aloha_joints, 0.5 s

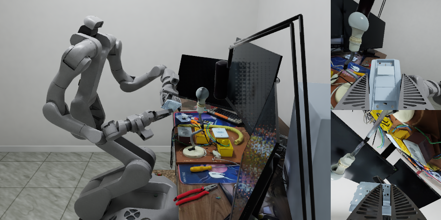R joints -109 1 16 -114 158 -50 -37, 258 -88 214, 75 65 9, -42 58 -69, 20. L joints 69 25 8 -129 -33 59 -49, 268 -94 249, 17 -95 -25, -89 -26 38, 87. Base. Camera 430 -1536 760, -12 93 -34, 99 13 0
[1.207, 0.429, 0.135, -2.245, -0.577, 1.033, -0.855, 0.73, -1.896, 0.015, 0.283, -1.988, 2.763, -0.873, -0.641, 0.17, 0.000, 0.000, 0.000]

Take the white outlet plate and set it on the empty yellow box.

[1.208, 0.429, 0.135, -2.245, -0.577, 1.032, -0.857, 0.67, -1.913, 0.007, 0.293, -1.987, 2.782, -0.886, -0.641, 0.30, 0.000, 0.000, 0.000]
